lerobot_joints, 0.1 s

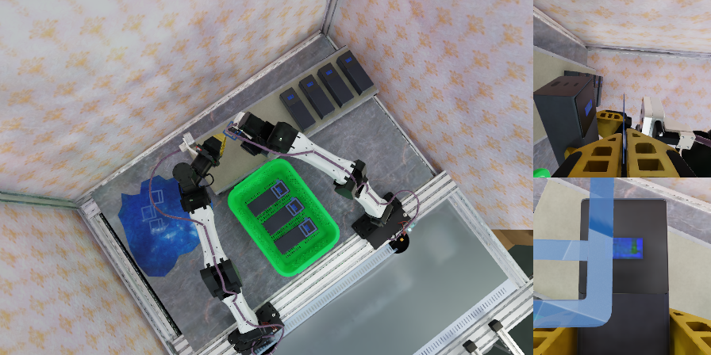R joints 21 129 136 -71 3 4, 495 -127 187, 41 11 -91, 26 -96 0, 55. L joints -17 137 117 13 55 -88, 545 -44 247, 25 -96 -8, 9 -6 99, 1. Camera 241 35 1424, 10 -9 -99, -66 -75 0
{"right_j1.pos": 21.0, "right_j2.pos": 129.1, "right_j3.pos": 135.7, "right_j4.pos": -71.4, "right_j5.pos": 2.7, "right_j6.pos": 4.1, "right_grip.pos": 59, "left_j1.pos": -16.9, "left_j2.pos": 136.6, "left_j3.pos": 117.0, "left_j4.pos": 13.2, "left_j5.pos": 54.8, "left_j6.pos": -88.4, "left_grip.pos": 1}

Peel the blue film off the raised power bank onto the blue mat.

{"right_j1.pos": 19.2, "right_j2.pos": 125.3, "right_j3.pos": 130.9, "right_j4.pos": -67.9, "right_j5.pos": 4.0, "right_j6.pos": 6.0, "right_grip.pos": 14, "left_j1.pos": -12.1, "left_j2.pos": 131.4, "left_j3.pos": 109.0, "left_j4.pos": 16.7, "left_j5.pos": 58.1, "left_j6.pos": -86.7, "left_grip.pos": 0}
